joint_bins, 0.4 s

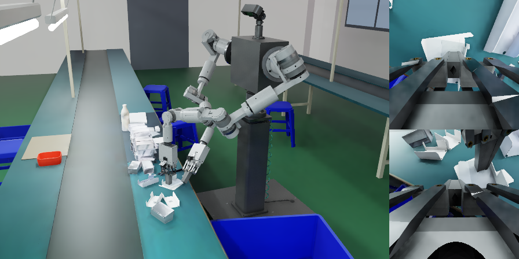R joints 138 -110 -146 -51 -5 53 69, 410 150 29, 61 40 -68, 38 -90 -19, 0. L joints 30 95 -23 -44 -55 76 -94, 487 120 19, 0 0 -100, 52 -85 0, 0. Camera 924 1745 915, -31 -89 -34, -94 33 0

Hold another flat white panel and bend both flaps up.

128 130 129 120 130 134 126 0 128 128 128 128 128 128 128 0
